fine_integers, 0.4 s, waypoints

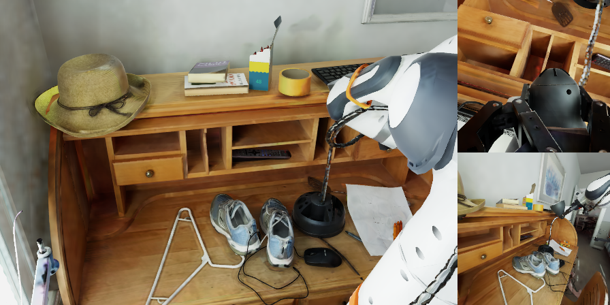R 568 -310 400, 70 -18 -69, 1 97 -24, 55. Camera -271 269 908, 82 -20 -54, -24 -97 0
56818,-31010,40009,-1069,23498,-2888,5478

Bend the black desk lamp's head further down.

56818,-31010,40009,-1084,23494,-2888,1259
